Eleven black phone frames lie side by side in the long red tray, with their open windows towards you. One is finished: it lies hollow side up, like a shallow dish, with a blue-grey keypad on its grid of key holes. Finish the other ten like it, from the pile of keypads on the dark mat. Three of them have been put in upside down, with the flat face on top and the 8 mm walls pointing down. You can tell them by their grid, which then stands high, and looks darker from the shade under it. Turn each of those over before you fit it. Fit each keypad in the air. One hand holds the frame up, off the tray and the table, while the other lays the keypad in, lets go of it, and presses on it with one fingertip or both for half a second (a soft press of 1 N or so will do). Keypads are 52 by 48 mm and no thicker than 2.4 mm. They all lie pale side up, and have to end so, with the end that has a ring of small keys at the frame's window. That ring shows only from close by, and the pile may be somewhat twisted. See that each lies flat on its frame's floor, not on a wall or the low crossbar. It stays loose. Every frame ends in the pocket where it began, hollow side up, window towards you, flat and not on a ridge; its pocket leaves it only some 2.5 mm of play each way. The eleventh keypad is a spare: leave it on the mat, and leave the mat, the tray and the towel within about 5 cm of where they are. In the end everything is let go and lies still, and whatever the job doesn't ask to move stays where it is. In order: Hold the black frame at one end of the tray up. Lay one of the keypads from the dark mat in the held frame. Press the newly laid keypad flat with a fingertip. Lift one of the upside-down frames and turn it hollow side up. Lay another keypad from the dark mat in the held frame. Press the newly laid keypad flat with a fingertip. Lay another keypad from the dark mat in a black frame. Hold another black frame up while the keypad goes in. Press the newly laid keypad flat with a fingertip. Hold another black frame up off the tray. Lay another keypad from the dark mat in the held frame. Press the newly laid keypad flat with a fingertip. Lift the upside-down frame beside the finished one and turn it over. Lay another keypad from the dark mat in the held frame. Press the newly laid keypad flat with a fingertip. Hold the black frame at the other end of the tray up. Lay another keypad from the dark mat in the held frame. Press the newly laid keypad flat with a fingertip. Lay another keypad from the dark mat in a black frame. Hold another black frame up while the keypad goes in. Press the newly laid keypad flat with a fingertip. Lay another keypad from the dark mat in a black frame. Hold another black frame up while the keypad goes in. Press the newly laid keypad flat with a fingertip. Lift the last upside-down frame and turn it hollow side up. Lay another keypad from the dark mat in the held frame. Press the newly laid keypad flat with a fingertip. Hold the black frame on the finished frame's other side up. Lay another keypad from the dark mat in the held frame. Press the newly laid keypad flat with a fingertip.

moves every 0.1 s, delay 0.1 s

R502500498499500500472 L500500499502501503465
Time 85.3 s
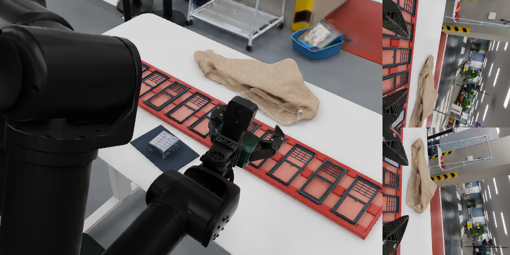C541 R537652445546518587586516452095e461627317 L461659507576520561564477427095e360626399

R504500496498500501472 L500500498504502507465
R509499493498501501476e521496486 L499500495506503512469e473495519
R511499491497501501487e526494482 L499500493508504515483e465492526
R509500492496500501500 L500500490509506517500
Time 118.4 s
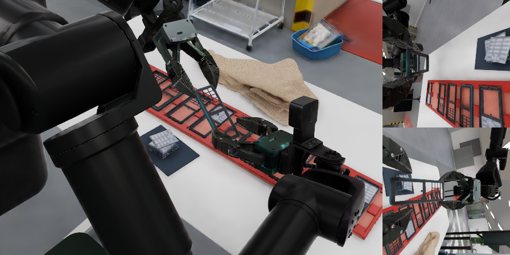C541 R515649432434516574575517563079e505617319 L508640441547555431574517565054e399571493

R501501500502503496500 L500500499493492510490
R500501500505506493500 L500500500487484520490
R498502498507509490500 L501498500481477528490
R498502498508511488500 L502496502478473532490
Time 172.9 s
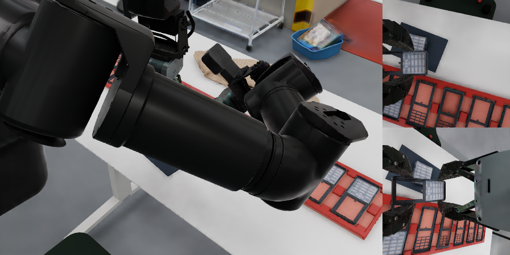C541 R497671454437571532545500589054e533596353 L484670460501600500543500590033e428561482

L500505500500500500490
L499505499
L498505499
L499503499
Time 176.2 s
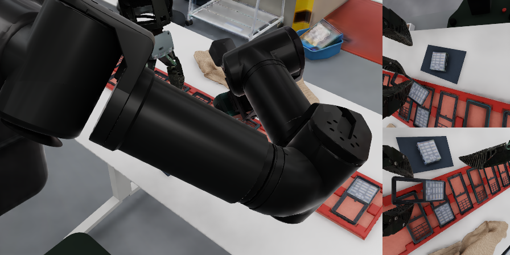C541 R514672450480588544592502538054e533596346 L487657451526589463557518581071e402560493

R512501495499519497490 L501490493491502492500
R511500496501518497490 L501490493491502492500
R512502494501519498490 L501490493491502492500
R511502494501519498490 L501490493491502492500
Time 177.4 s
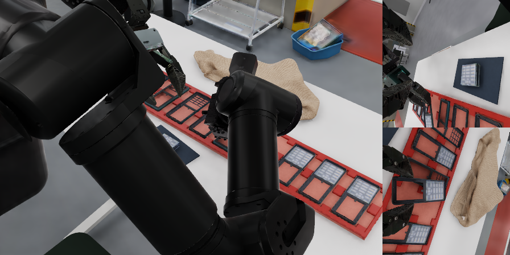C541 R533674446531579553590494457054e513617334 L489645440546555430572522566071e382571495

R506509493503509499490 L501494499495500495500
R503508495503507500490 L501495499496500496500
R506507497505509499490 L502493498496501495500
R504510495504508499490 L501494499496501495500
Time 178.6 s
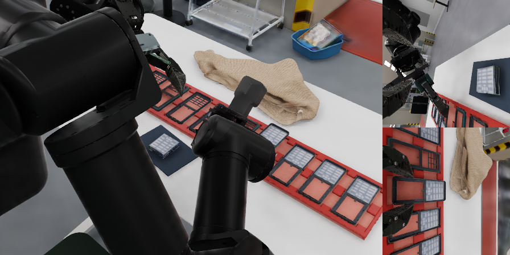C541 R540679443547570554575500434054e502622326 L490642437552538423576521562071e379577493

R497503499 L501497502
R497503499 L501497502
R497503499 L501498501
R498502499 L501498501
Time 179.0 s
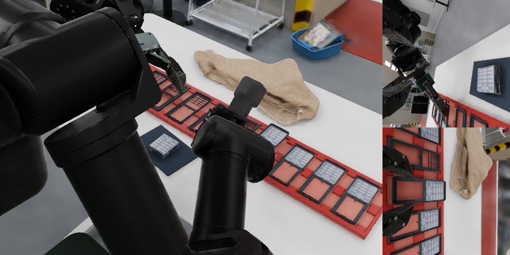C541 R539679443547570554575500434054e502622326 L490641437552538423576520562071e379577493

hold
hold
hold
hold
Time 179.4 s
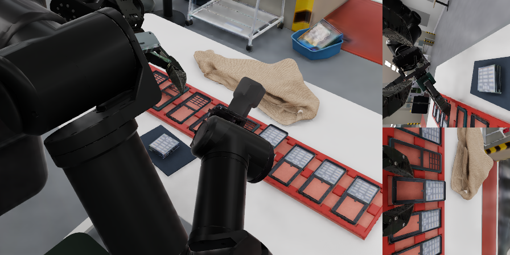C541 R539680443547570554576500434054e501622326 L490641437552538423576520562071e379577493

R500503499
R500505499
R499508500
R499510500500499501490
R499508500
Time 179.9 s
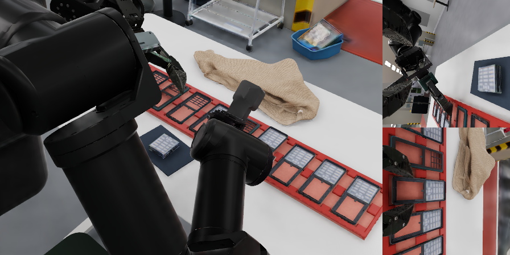C541 R539682443546570554576500435054e501622326 L490641437552538423576520562071e379577493

R501505499
hold
hold
R500500500500500500514
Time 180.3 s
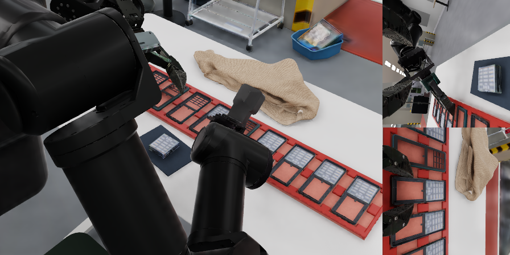C541 R539684443546571554576500435054e501622326 L490641437552538423576520562071e379577493

R500500500500500500514
R500497500500500500512
R500494500500500500506
R500487501
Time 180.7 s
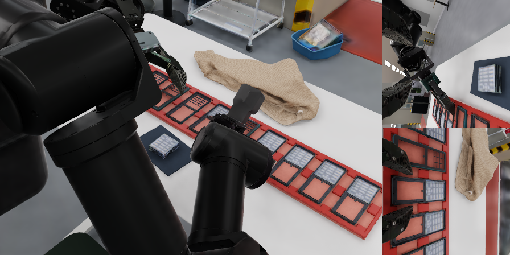C541 R539683443546571554576500435066e501622326 L490641437552538423576520562071e379577493

R501481501
R494482509
R486485517
R476494524
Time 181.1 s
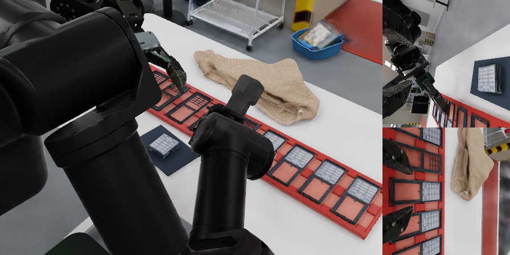C541 R536678445547571553576499435067e501623328 L490641437552538423576520562071e379577493

R476499524
R479503519
R483502515
R490501510
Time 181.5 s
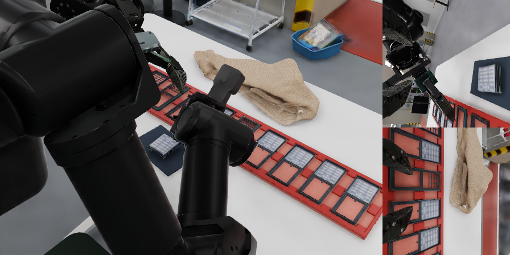C541 R528678452546571554576500435067e497626334 L490641437552538423576520562071e379577493

R494503508
R496506507
R494506506
R495505505
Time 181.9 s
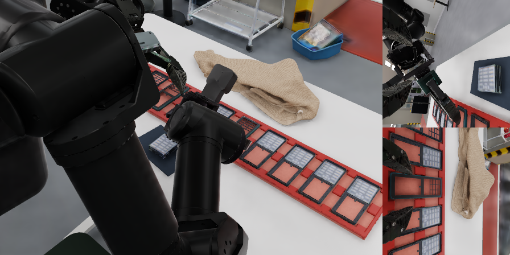C541 R525681455546571554576500435067e496627337 L490641437552538423576520562071e379577493

R496504505
R497502504
R499503503
R501505502
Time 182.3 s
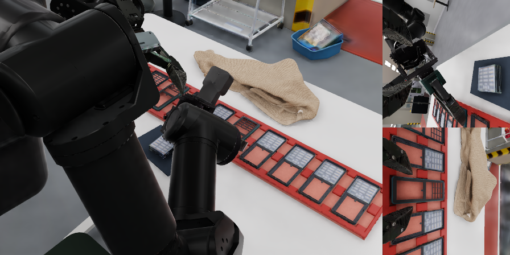C541 R524682456546571554576500435067e495628338 L490641437552538423576520562071e379577493

R500505501
R500502501
hold
hold
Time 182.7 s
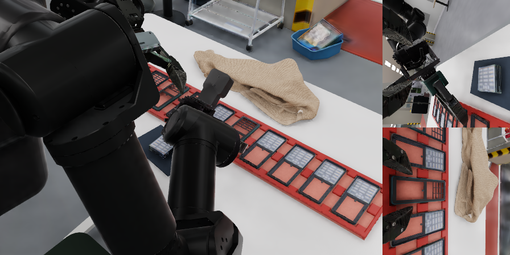C541 R524684456546571554576500435067e494628338 L490641437552538423576520562071e379577493

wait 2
R500498501
R501498501500501500500
R501498501
hold
R501499500
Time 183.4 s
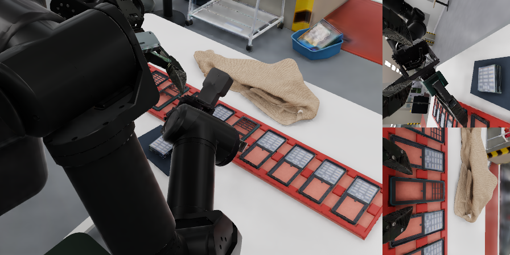C541 R524683456546571554576500435067e494628338 L490641437552538423576520562071e379577493

hold
R500499500500500500473
R500498500500500500473
R500493500500500500479
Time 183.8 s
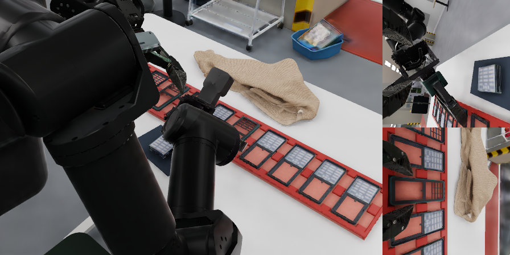C541 R524683456546571553576500435054e494628338 L490641437552538423576520562071e379577493

R500488500500500500487
R500481499500498501487
R499479497500497501487
R498474492499491503490
